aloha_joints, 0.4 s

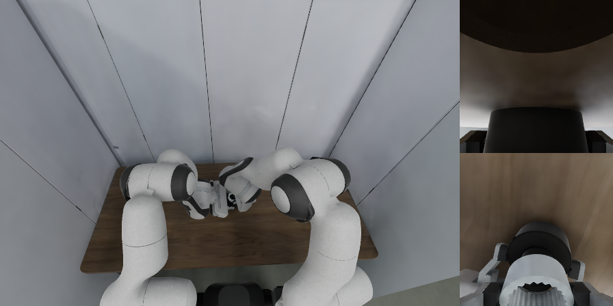R joints 10 25 16 -133 61 164 87, 471 -14 73, 6 42 -90, -96 -20 -17, 50. L joints -1 41 -12 -124 -94 127 27, 475 -4 23, 5 -90 -44, 100 6 -1, 70. Camera -89 35 1067, 65 -3 -76, -4 -100 1
[-0.021, 0.713, -0.217, -2.157, -1.632, 2.210, 0.479, 0.89, 0.182, 0.441, 0.283, -2.324, 1.066, 2.857, 1.527, 0.64]

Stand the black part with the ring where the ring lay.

[-0.025, 0.717, -0.216, -2.157, -1.629, 2.215, 0.482, 0.76, 0.185, 0.476, 0.280, -2.290, 1.058, 2.861, 1.526, 0.50]
